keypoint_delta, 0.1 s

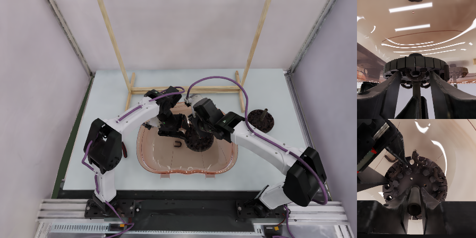R 53 804 441, -36 77 53, 83 0 56, 15. L -2 844 445, 31 95 -8, 21 1 98, 43. Camera 976, -3 85 52, 100 4 0

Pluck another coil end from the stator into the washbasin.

R500500500513500509488500492 L498507499498500497500501505
